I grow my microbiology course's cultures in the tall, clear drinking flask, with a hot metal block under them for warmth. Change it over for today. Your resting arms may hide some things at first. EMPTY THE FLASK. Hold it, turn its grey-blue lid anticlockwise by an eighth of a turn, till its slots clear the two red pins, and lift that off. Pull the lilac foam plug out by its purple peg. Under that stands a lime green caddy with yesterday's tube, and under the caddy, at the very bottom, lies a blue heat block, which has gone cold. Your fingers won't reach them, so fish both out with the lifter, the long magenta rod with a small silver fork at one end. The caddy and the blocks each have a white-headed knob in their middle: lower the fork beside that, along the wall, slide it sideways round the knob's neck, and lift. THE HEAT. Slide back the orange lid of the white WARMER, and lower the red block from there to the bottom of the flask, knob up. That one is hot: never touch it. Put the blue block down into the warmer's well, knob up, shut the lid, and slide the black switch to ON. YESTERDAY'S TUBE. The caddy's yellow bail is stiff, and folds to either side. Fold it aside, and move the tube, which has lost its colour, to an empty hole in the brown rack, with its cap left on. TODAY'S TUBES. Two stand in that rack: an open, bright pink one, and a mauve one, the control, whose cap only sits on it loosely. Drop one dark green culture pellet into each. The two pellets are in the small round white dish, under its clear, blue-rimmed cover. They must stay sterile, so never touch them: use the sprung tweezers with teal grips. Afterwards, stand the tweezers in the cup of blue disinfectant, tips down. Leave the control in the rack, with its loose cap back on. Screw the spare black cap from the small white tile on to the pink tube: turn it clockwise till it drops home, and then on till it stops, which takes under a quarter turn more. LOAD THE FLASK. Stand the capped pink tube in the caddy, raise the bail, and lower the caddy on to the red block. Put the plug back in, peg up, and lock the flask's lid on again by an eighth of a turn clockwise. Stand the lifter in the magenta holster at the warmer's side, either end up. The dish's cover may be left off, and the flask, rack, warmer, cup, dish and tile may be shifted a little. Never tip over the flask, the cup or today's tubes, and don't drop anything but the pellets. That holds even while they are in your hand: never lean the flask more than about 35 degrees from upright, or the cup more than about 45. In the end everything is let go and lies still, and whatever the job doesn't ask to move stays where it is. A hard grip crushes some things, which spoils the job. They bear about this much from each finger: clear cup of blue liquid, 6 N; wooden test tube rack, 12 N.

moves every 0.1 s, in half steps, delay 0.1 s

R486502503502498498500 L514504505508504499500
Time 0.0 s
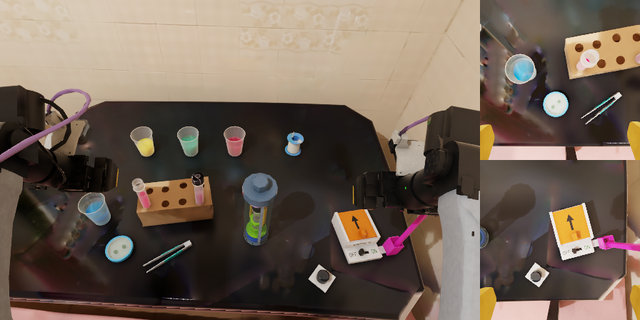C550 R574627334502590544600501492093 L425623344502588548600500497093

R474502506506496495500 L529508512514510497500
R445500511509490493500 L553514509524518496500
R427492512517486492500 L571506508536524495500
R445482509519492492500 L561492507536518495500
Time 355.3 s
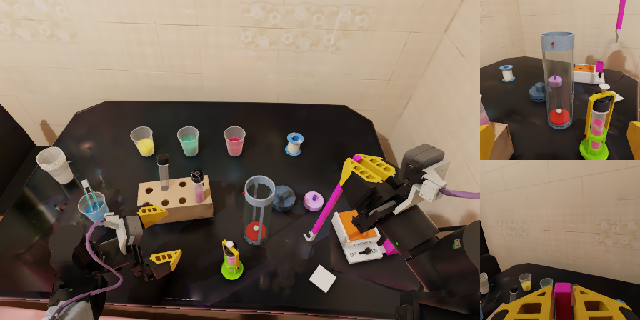C550 R544587327457487589589509544010 L467649328591502541541500409093

R435468496507490489492
R460470499507498491492
R468474505507502491492
R460476505509502491492
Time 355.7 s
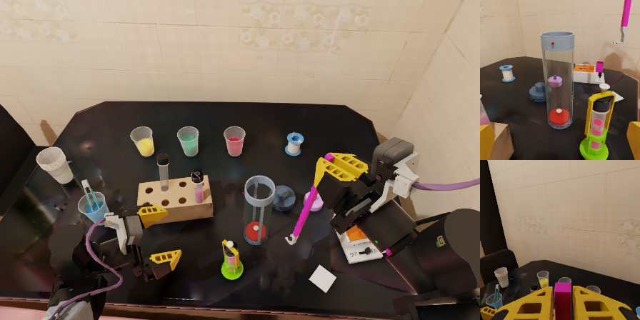C550 R532585326447489584584508554010 L467649328591502541541500409093

R436470500509494491492
R458470500511498493492
R466468503514504495492
R462466501514504495492
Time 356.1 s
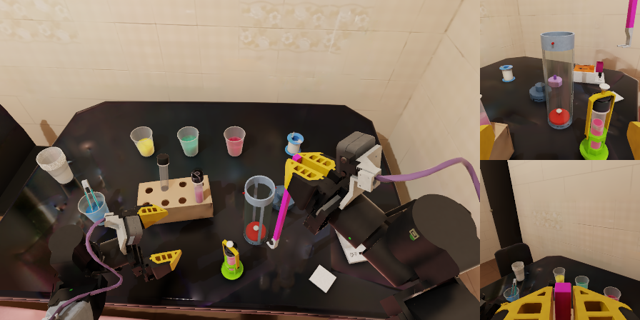C550 R521584325439491579578507562010 L467649328591502541541500409093

R437460493516496495492
R458460498516500497492
R466480501514504497492
R462490497514502499492
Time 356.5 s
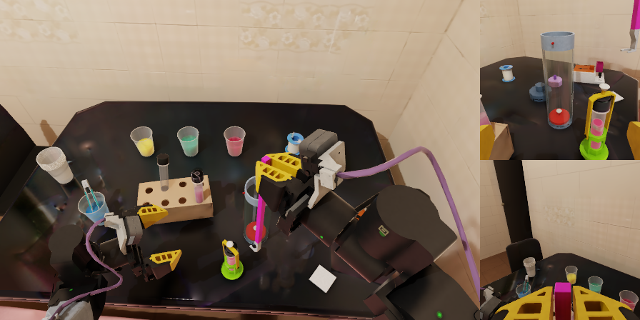C550 R509585324432495573573505568010 L467649328591502541541500409093

R447496491514496499492
R464492497514500501492
R484506505514504503492
R498514504515504507492
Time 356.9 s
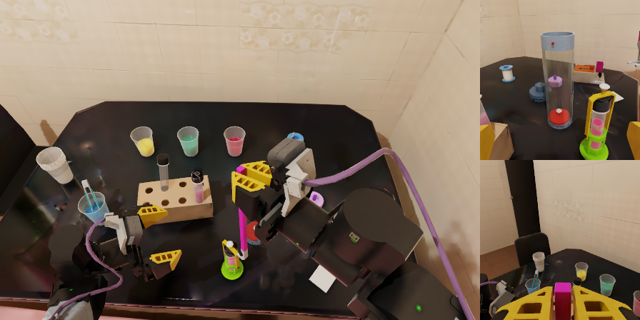C550 R500588321428498569569503572010 L467649328591502541541500409093

R502506502515504507492
R506492497517504509492
R510480497521504510492
R512486499519504510492
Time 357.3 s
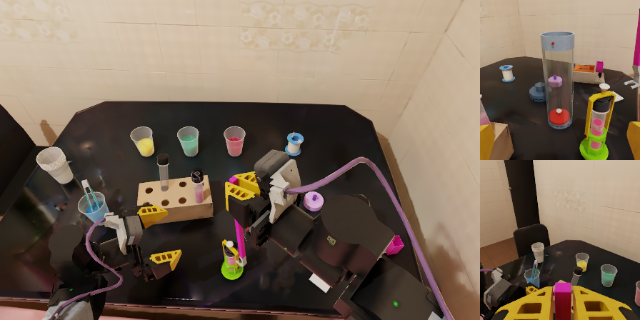C550 R499596322427501569569503573010 L467649328591502541541500409093

R510488499517506509492
R510482501517504509492
R510478501519504510492
R510478503519504510492
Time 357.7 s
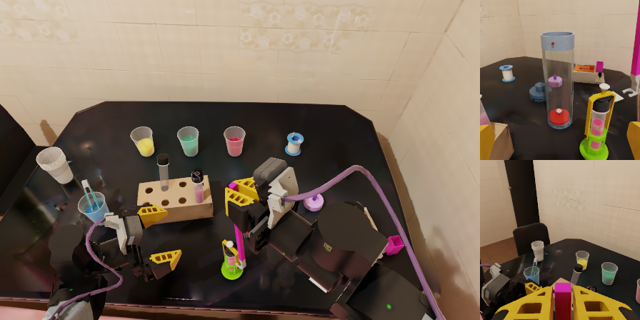C550 R498599322427501569569503573010 L467649328591502541541500409093

R508478503519504510492
R506476503517504509492
R506474505517504509492
R506472505517504507492
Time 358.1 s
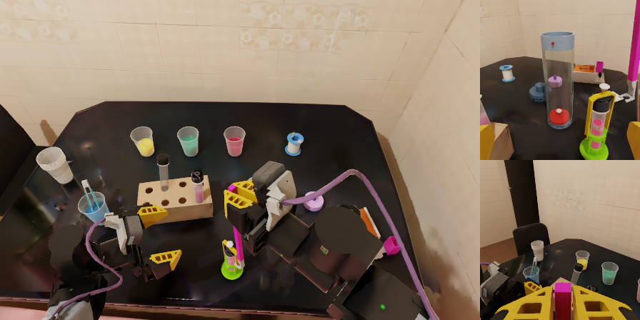C550 R498601322427500569569503573010 L467649328591502541541500409093

R506474503517504507492
R508474503515504507492
R508476503515504507492
R508476503515504507492
R508476503515504507492
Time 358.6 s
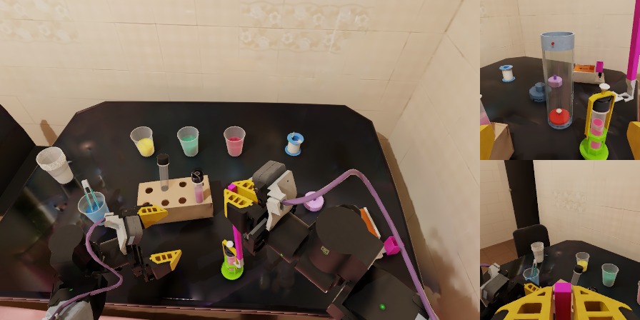C550 R498600323427499569569503573010 L467649328591502541541500409093

R508474503514504505492
R508474501512504505492
R506478501508504505492
R506486499504502504492
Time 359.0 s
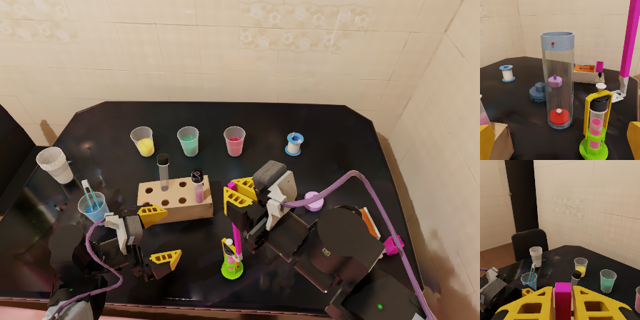C550 R498598323428494569569500572010 L467649328591502541541500409093

R504494500
hold
hold
R500504502
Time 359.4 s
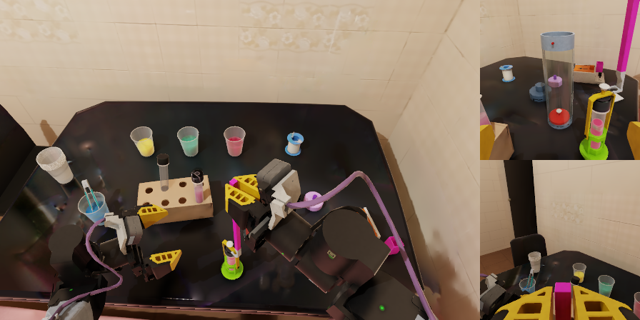C550 R499597323428492569570500572010 L467649328591502541541500409093

R500506502
R500504502
R500504502
R500504502
R498504500
R498504500
R498504498
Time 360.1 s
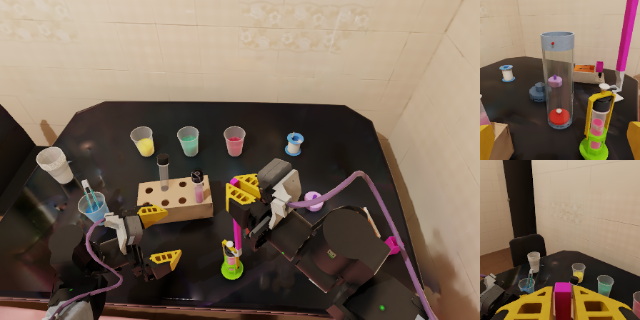C550 R499597323429493570570500572010 L467649328591502541541500409093

R498504498
R498504498
R498504500
R498504500
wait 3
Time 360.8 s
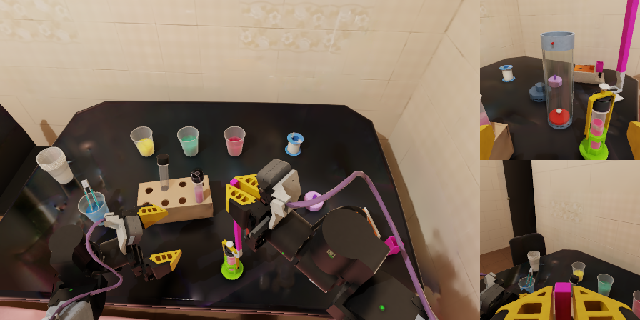C550 R499597323429493570570500572010 L467649328591502541541500409093

hold
R496496502502500502492
R494490505504500504492
R489490509505500506492
R483488514506500505492
R483488516506500505492
R483486514507500507492
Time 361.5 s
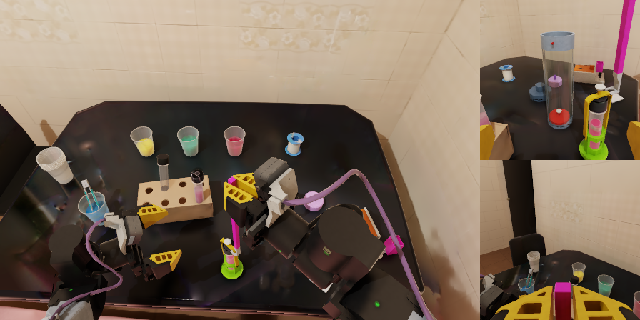C550 R497597324429492570570500572010 L467649328591502541541500409093

R489488509505500506492
R490492505
R500474496506500505492
R505454492509500509492
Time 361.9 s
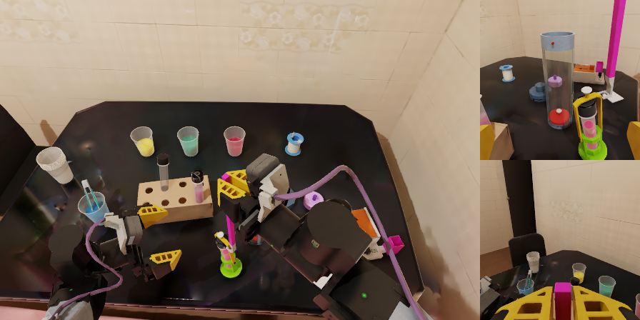C550 R496598326429493570570500572009 L467649328591502541541500409093

R507446491507500507492
R507438489507500507492
R505448492505500506492
R502468496
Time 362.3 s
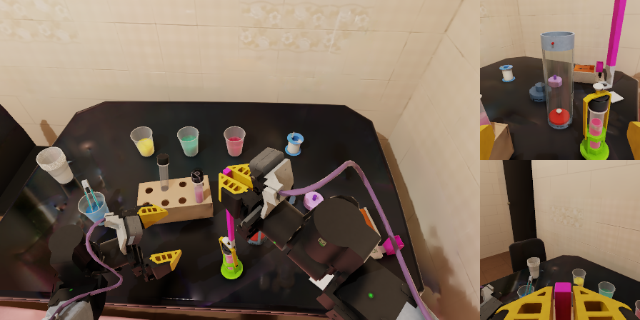C550 R496593325429491570570500572010 L467649328591502541541500409093

R500478498
R500476498
R502470496506500505492
R504466496507500507492
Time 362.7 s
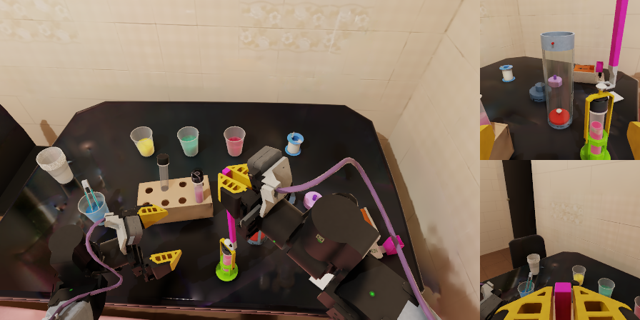C550 R496594326429493570570500572010 L467649328591502541541500409093

R503464494507500507492
R503468494507500507492
R502478498505500506492
R502488498
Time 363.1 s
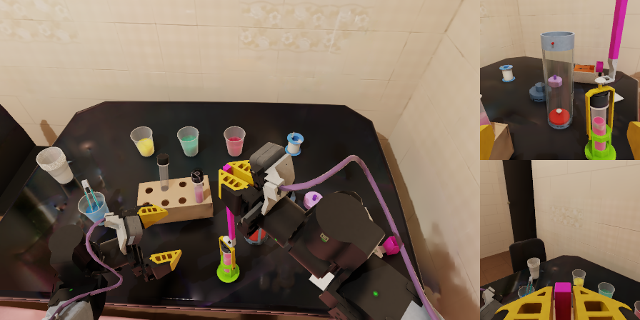C550 R496591325429491570570500572010 L467649328591502541541500409093

R502490500
R502490500
R500490500
R500490500
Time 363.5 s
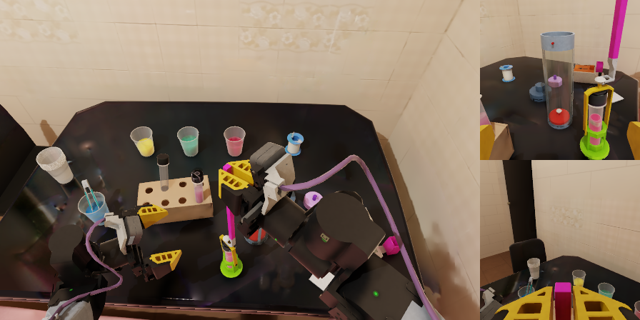C550 R496591325429491570570500572010 L467649328591502541541500409093

R500492500
R500496500
hold
hold
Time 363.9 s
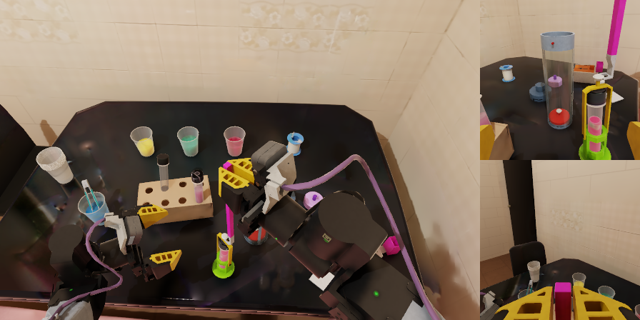C550 R496590325429489569570500572010 L467649328591502541541500409093

hold
hold
hold
hold
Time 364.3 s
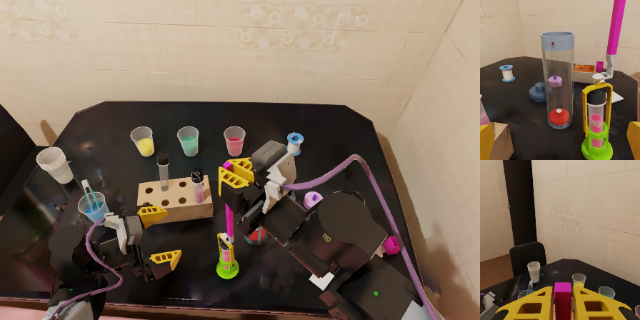C550 R496590325429489569570500572010 L467649328591502541541500409093

hold
hold
hold
hold
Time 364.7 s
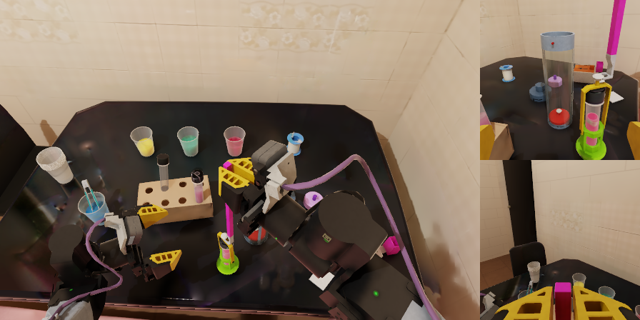C550 R496590325429489570570501571010 L467649328591502541541500409093

hold
hold
hold
hold
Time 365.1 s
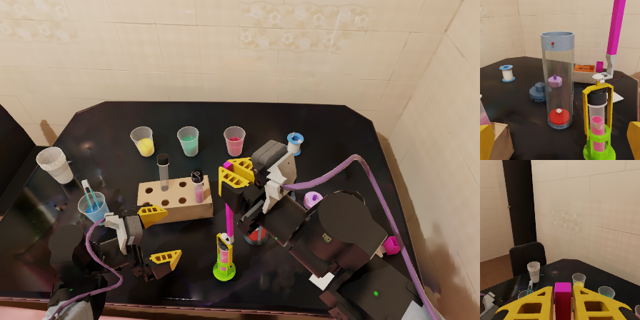C550 R496590325429489570570501571010 L467649328591502541541500409093

hold
hold
hold
hold
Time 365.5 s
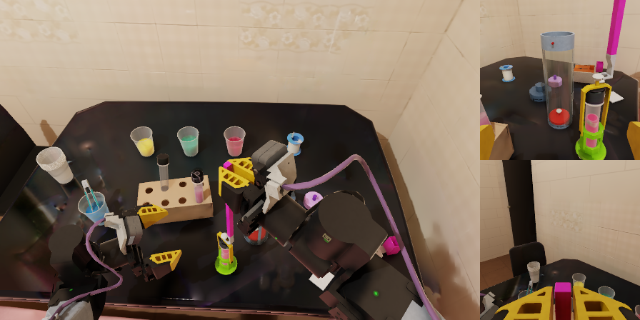C550 R496590325429489570570501571010 L467649328591502541541500409093

hold
hold
hold
hold
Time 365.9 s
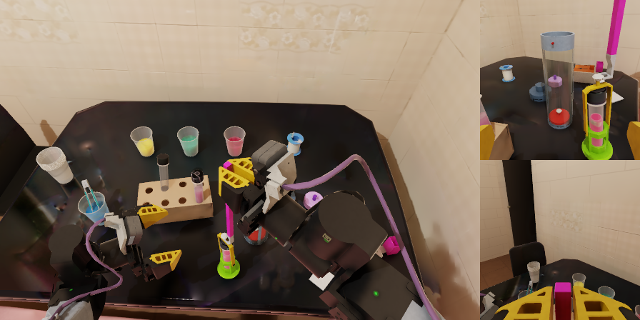C550 R496590325429489570570501571010 L467649328591502541541500409093

hold
hold
hold
hold
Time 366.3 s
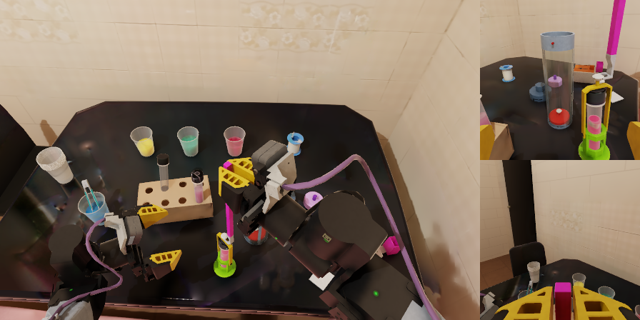C550 R496590325429489570570501571010 L467649328591502541541500409093

hold
hold
hold
hold
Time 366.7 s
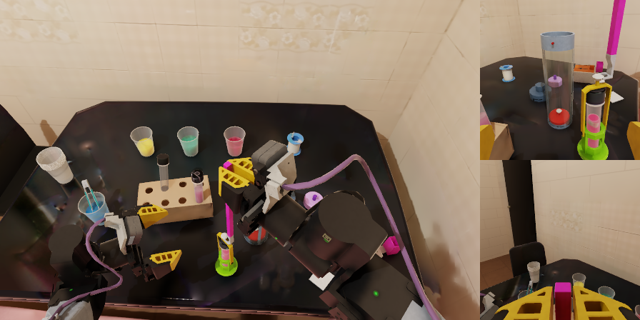C550 R496590325429489570570501571010 L467649328591502541541500409093

hold
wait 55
R496512502498500496492
R495522506
R493524507495500494492
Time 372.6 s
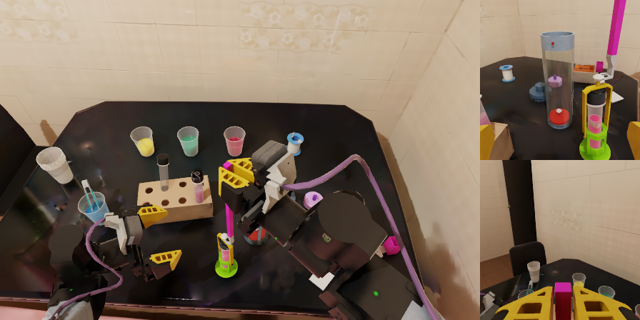C550 R496590325429489570570501571010 L467649328591502541541500409093

R491524509495500494492
R491518509
R493516509
R493514509498500496492
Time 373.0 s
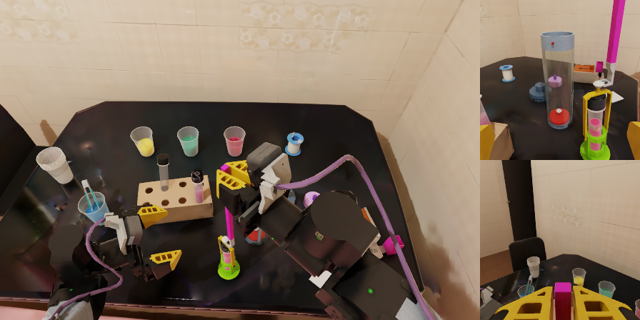C550 R495593327429492570570501571010 L467649328591502541541500409093

R493512507
R493508507
R493508507498500498492
R493510509
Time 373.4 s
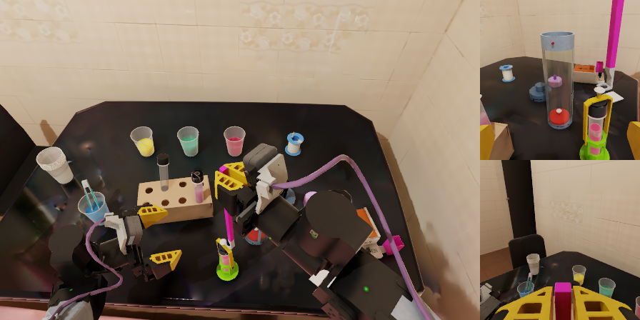C550 R495595327429494570570501571010 L467649328591502541541500409093

R491512509
R493510509498500496492
R495508506
R494506505
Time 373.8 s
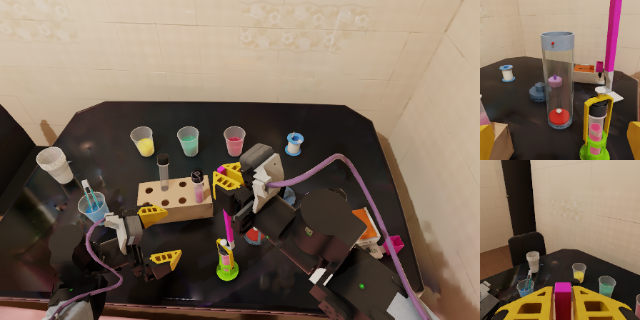C550 R494596328429496570570501571010 L467649328591502541541500409093

R496502502
R498502502
R498502502
R496502502
R498502502
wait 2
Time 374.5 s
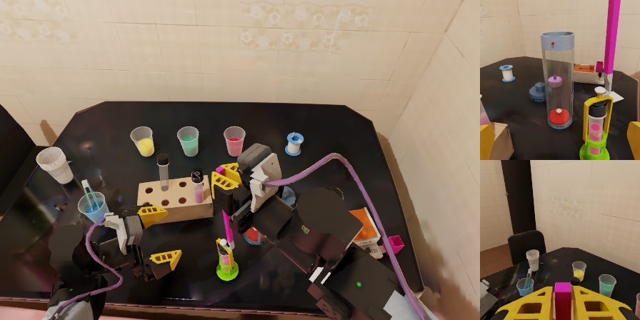C550 R493597328429497570570501571010 L467649328591502541541500409093

hold
R506494495502500502492
R509490491504500504492
R513490487
R515490485504500504492
R517492484
R515498485
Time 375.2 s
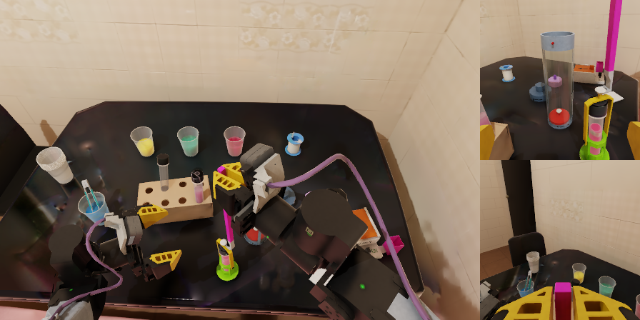C550 R495595327429494570570501571010 L467649328591502541541500409093

R515504485502500502492
R517508484
R518506480504500504492
R518506480
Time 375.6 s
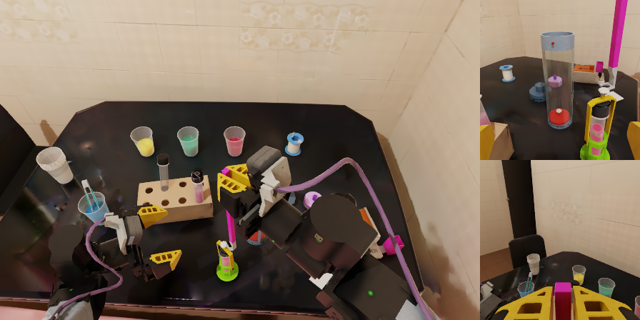C550 R496595325429493570570501571010 L467649328591502541541500409093

R515506485
R511506485
R507512485502498502492
R501510484502496500492
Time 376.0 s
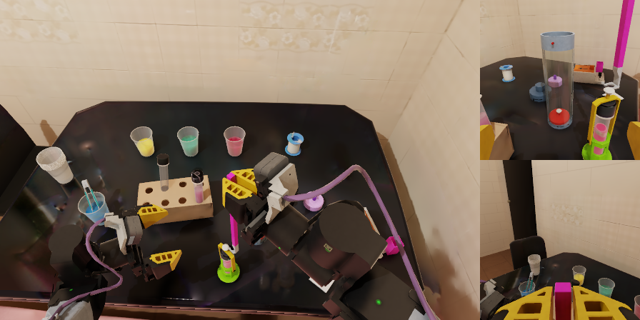C550 R498595323428492569569501572010 L467649328591502541541500409093

R497508484500496500492
R495506488
R499506492
R504506498
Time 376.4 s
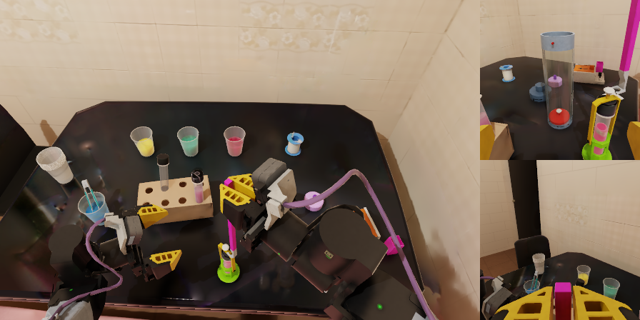C550 R497595321427492567568501574010 L467649328591502541541500409093

R506506497
R506506497
R506506497
R504506498
R502506500
R502506502
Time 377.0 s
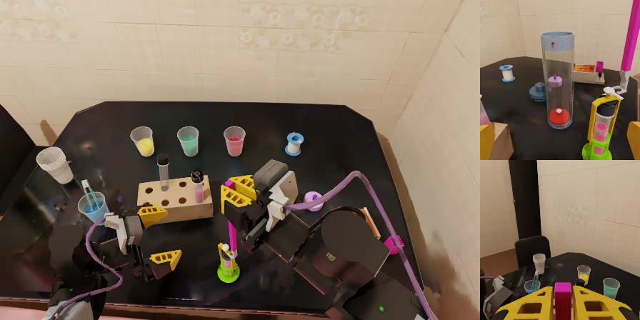C550 R497596321427491567568501574010 L467649328591502541541500409093

R502504502
hold
hold
hold
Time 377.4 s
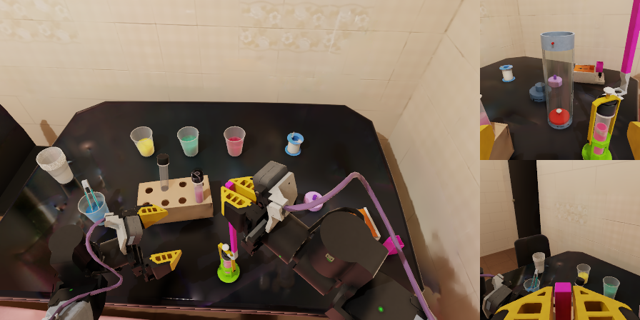C550 R497596321427492568568501573010 L467649328591502541541500409093

R494494505502500502492
R491492507504498504492
R489492509
R485494511504500504492
R483496514
R485496511
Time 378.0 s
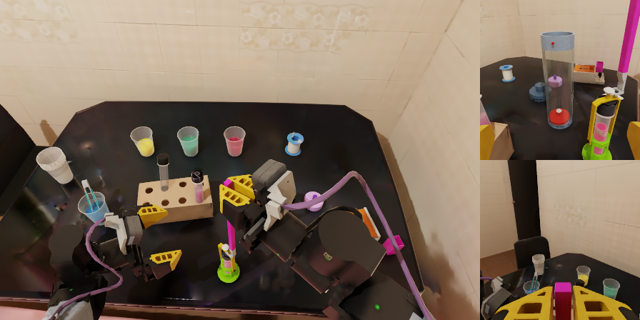C550 R496596322427491568568501573010 L467649328591502541541500409093

R487498511
R487498509
R489498507
R491498507
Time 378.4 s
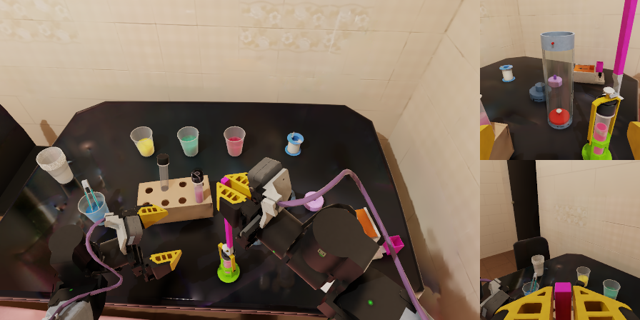C550 R495596323427490568568501573010 L467649328591502541541500409093

R492498505
R492498505
R492498505
R492498505
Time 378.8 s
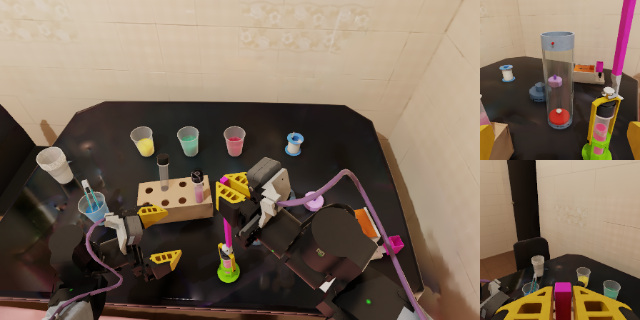C550 R495596323427490568568501573010 L467649328591502541541500409093

R494498503
R496498500
hold
hold
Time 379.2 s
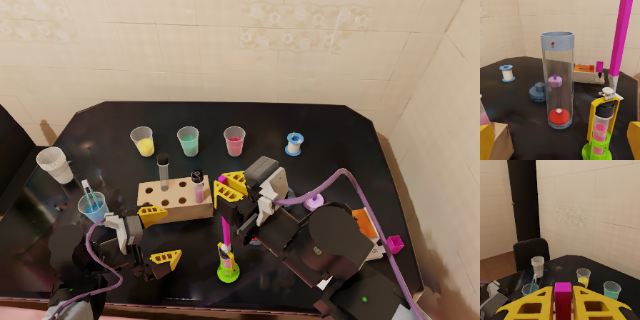C550 R494596324427489568568500573010 L467649328591502541541500409093

hold
hold
hold
hold
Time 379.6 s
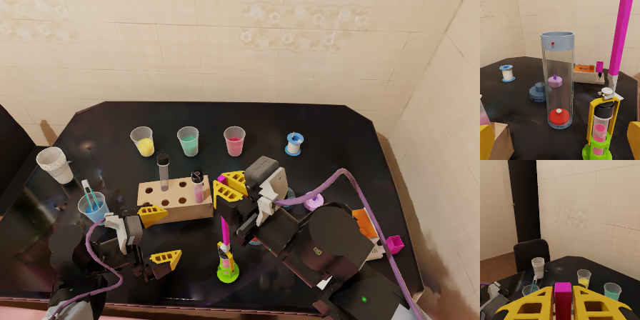C550 R494596324427489568568500573010 L467649328591502541541500409093

hold
R504488500
R506476497
R506466497
R508456497
R506460497
R504468500
R504474500
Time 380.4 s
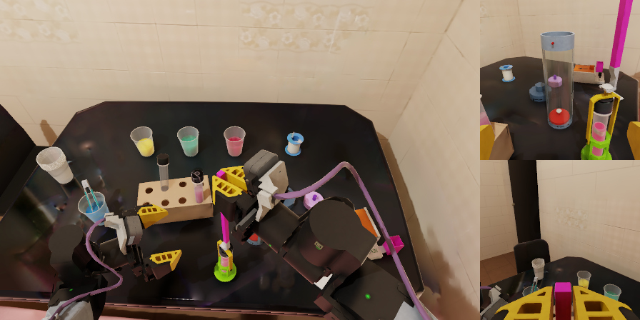C550 R494593324427490568568500573010 L467649328591502541541500409093

R506476497
R508472495
R510470495
R510468495505500506492
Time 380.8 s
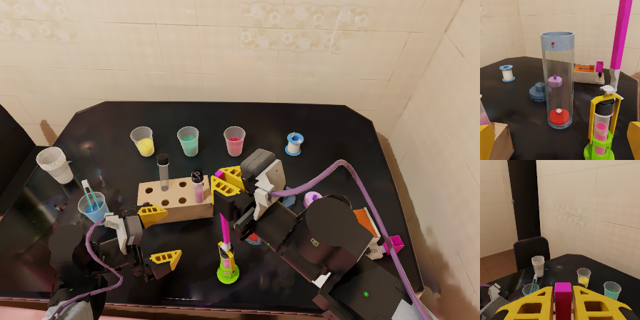C550 R493593324427492568568500573010 L467649328591502541541500409093

R508472495505500506492
R506482495
R504490496
R504494498
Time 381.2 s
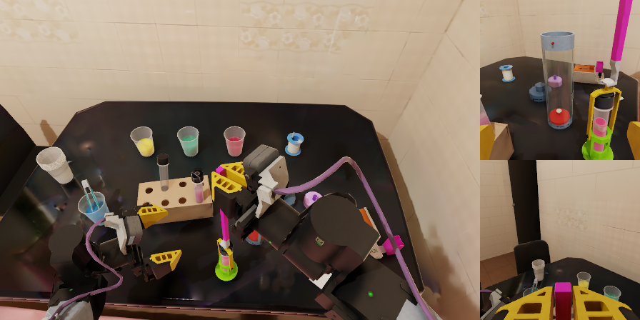C550 R494591324427490568568500573010 L467649328591502541541500409093

R504494498
R502494496
R504494498
R504494498
R502496498
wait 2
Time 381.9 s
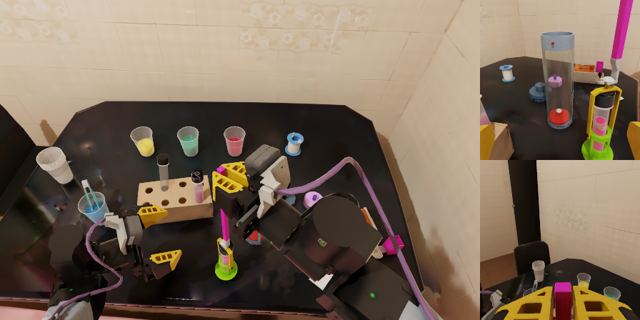C550 R494590324427489568568500573010 L467649328591502541541500409093

hold
R500496500
R500494500
R502484500
R502476498
R504464498
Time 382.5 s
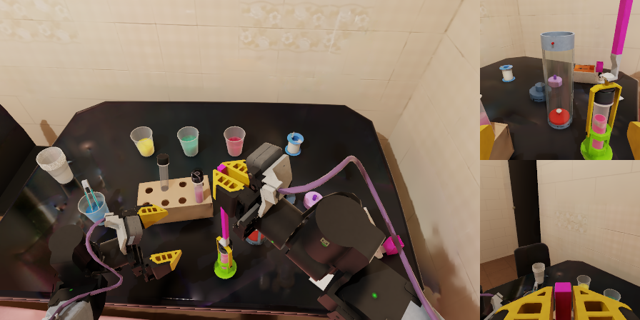C550 R495587323427486567568500573010 L467649328591502541541500409093

R502458500
R500448502495498494492
R498446504493498493492
R498438504493498493492
